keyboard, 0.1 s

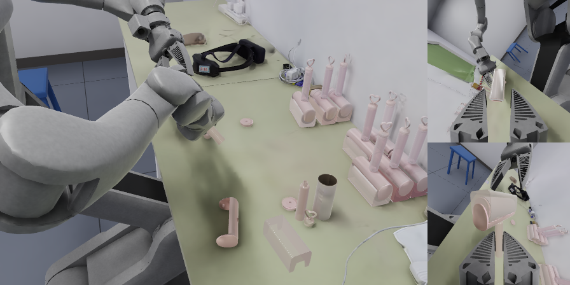R -13 551 869, 12 66 74, 74 -56 37, 21. L -87 480 965, 33 35 -88, -65 76 6, 71. Camera 677, 0 57 82, 100 0 0

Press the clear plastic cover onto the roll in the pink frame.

R> f1 s6 i2 q2 l1 x18 L> a1 f1 w3 j1
